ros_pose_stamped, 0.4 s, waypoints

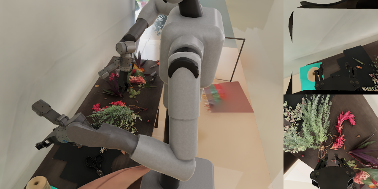R 318 -124 139, 12 13 -98, 76 -66 0, 22. L 461 322 231, 77 -22 -60, -27 -96 1, 72. Camera -2 744 848, 18 -76 -62, -97 -23 0
right_pose: {position: {x: 0.3185, y: -0.1236, z: 0.1385}, orientation: {x: -0.906, y: -0.414, z: -0.081, w: 0.036}}
right_gripper: {position: 0.0219}
left_pose: {position: {x: 0.4613, y: 0.3223, z: 0.2305}, orientation: {x: 0.888, y: -0.118, z: 0.440, w: 0.064}}
left_gripper: {position: 0.0724}

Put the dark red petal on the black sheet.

right_pose: {position: {x: 0.1832, y: -0.1724, z: 0.0563}, orientation: {x: -0.908, y: -0.418, z: -0.029, w: 0.011}}
right_gripper: {position: 0.0227}
